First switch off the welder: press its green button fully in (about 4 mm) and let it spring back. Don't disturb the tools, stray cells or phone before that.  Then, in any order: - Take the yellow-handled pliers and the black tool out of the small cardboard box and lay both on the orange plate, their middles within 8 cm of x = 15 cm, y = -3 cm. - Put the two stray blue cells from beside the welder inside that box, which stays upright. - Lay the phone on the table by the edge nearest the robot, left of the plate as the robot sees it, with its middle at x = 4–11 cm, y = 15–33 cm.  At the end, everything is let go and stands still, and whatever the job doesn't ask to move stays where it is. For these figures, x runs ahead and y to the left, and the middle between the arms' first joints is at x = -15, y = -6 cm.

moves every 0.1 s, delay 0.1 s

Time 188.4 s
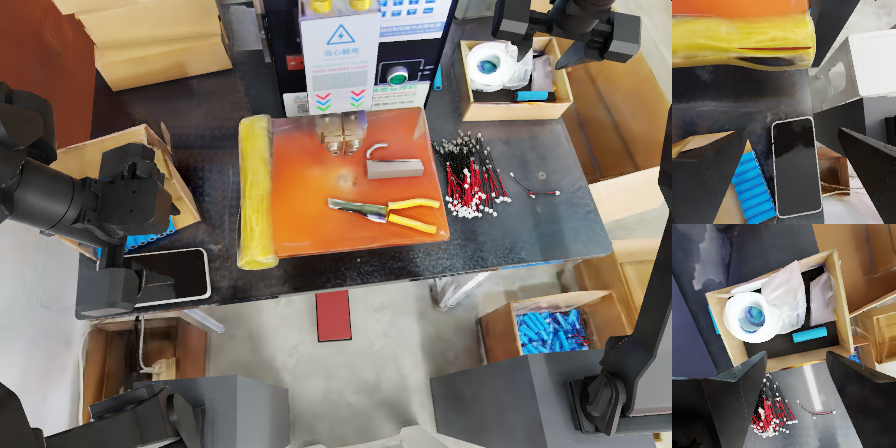C568 R572636368497599514597506478055 L452630295544590497498498400083

R466498500497541512500
R465501501497540512500
R466504502497540512500
R466507502496541511500
R470511503496537510500
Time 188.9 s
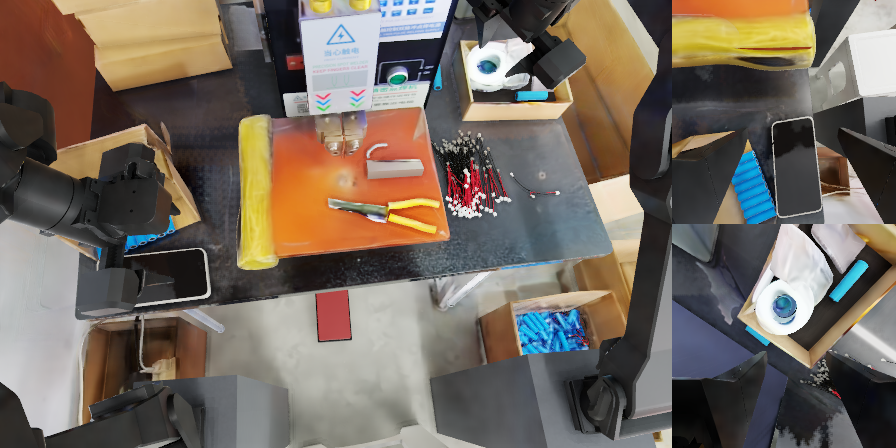C568 R554636371489598515558518420055 L452630295544590497498498400083

R474513503495533508500
R480517503495525506500
R484519504495519504500
R491520504496512502500
R495518504496508501500
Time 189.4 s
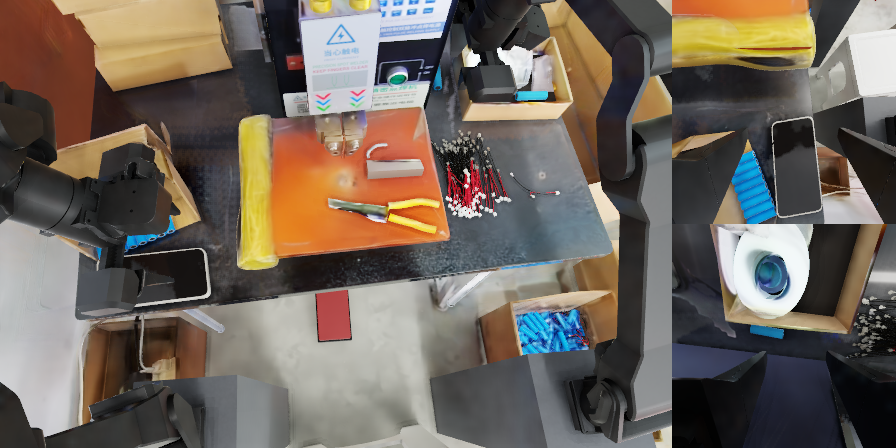C568 R545642374487598513516515402055 L452630295544590497498498400083

R497511501498503500500
R499503500
hold
hold
hold
